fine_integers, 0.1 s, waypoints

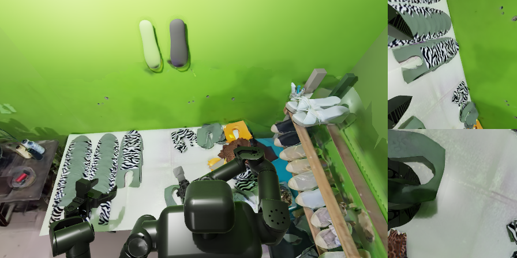R 258 90 37, 27 12 -95, 37 -93 -1, 33. L 264 444 237, 75 -30 -59, -38 -93 -2, 94. Camera -90 49 1233, 54 -3 -84, -6 -100 -1
25767,8990,3744,-29891,-5802,-4539,3348,26387,44392,23703,26144,-5256,13350,9440

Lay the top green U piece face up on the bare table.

25502,9049,3701,-29887,-5863,-4514,1904,26387,44392,23703,26144,-5256,13350,9440
